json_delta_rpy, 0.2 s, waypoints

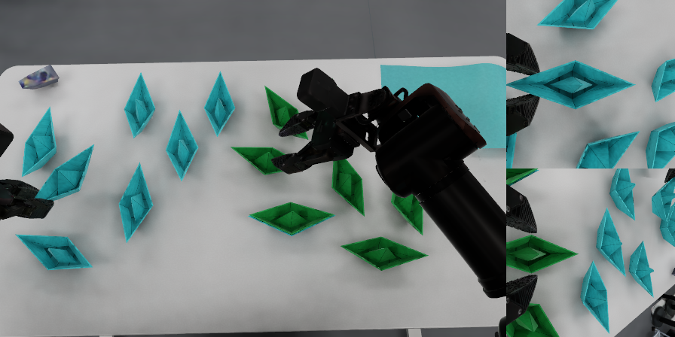R 542 -40 97, 18 64 -75, 96 -27 0, 54. L 444 399 70, 31 -25 -92, -61 -80 1, 23. Camera 152 1 857, 42 1 -91, 1 -100 0

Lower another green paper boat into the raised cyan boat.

{"right": {"position": {"x": 1.0, "y": 0.8, "z": 1.5}, "grip": 0.51}, "left": {"position": {"x": 2.2, "y": -0.1, "z": 41.6}, "rotation": {"roll": 0.2, "pitch": -0.5, "yaw": -0.1}, "grip": 0.22}}
